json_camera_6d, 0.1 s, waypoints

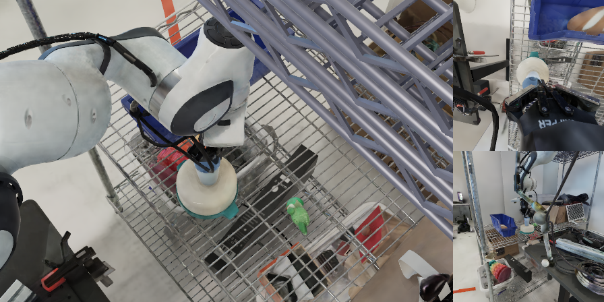R -21 10 1134, -7 51 86, 66 -62 42, 4. Camera 1140, 0 -45 -89
{"arm": {"position": [-0.021, 0.010, 1.134], "rotation": [-0.749, -0.592, 0.297, 0.659, -0.621, 0.425], "gripper": 0.004}}

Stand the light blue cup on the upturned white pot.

{"arm": {"position": [-0.021, 0.010, 1.134], "rotation": [-0.744, -0.596, 0.302, 0.664, -0.615, 0.424], "gripper": 0.028}}
